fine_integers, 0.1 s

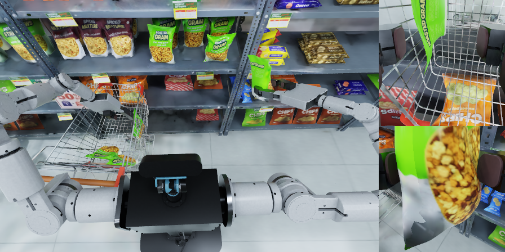R 570 -454 108, 72 50 -48, 50 -85 -14, 70. L 553 321 -135, 20 -26 -94, 13 96 -24, 96. Camera -146 -30 928, 51 -3 -86, -4 -100 1
56983,-45448,10752,-23517,-5347,-13310,6968,55326,32144,-13479,1587,28938,-3730,9634

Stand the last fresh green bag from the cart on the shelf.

56887,-45236,10843,-23472,-5360,-13327,5523,55256,32109,-13693,1517,28946,-3745,9647
